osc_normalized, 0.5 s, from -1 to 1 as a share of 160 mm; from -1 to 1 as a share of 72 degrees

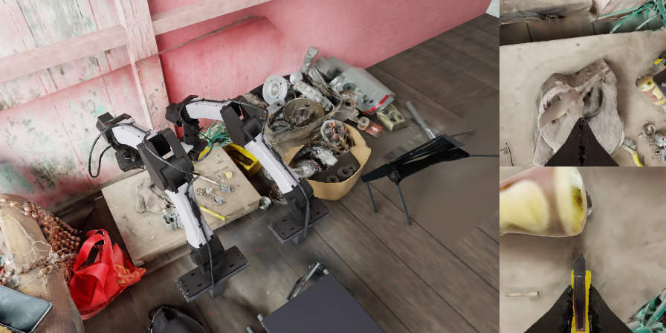R 445 -5 14, -5 6 -100, 88 48 -1, 14. L 419 194 127, 25 -25 -94, -22 -96 20, 0. Camera -499 377 1064, 56 -38 -74, -56 -83 0

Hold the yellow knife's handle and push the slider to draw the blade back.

[0.033, -0.007, 0.013, 0.004, -0.003, -0.337, 1.00, 0.000, 0.000, 0.000, 0.000, 0.000, 0.000, 1.00]
